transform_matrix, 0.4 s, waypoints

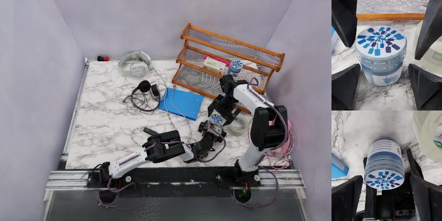R 285 -233 69, 1 1 -100, -68 -73 -1, 79. L 273 -226 21, 88 -47 2, -47 -88 0, 83. Camera -167 45 956, 49 -1 -87, -1 -100 1
right matrix: 0.734 -0.680 0.009 0.285 -0.680 -0.733 0.007 -0.233 0.001 -0.011 -1.000 0.069; gripper: 0.079
left matrix: -0.014 -0.473 0.881 0.273 0.011 -0.881 -0.472 -0.226 1.000 0.003 0.017 0.021; gripper: 0.083

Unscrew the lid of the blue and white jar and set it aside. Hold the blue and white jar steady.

right matrix: 0.727 -0.687 0.011 0.286 -0.687 -0.727 -0.001 -0.232 0.009 -0.007 -1.000 0.066
left matrix: -0.011 -0.476 0.879 0.275 0.023 -0.879 -0.476 -0.226 1.000 0.016 0.021 0.022
